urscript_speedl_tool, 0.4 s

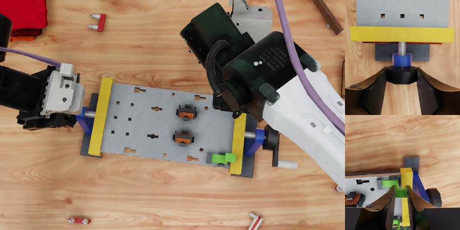R 108 616 184, 16 92 37, 98 -12 -13, 17. L -184 645 167, 70 71 -8, -12 1 -99, 44. Camera 755, 0 97 24, 100 0 0

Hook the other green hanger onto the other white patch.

speedl(in_tool([-0.014, 0.018, 0.014, 0.15, -0.05, 0.05]), a=5) # right
rq_move(255) # right
speedl(in_tool([0.000, 0.000, 0.000, 0.00, 0.00, 0.00]), a=5) # left
rq_move(255) # left
